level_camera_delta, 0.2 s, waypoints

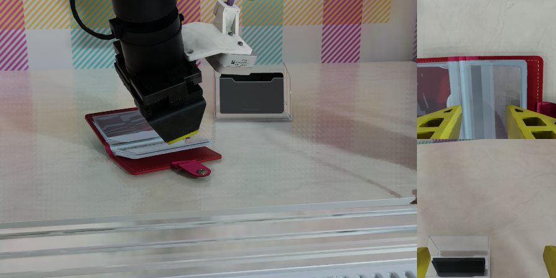R 106 32 751, -3 61 79, 100 0 4, 92. L -44 159 572, 9 88 47, 45 38 -81, 35. Camera 197, 0 30 95, 100 0 0

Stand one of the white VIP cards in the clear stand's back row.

R499500499500500500501 L498502502500499501499
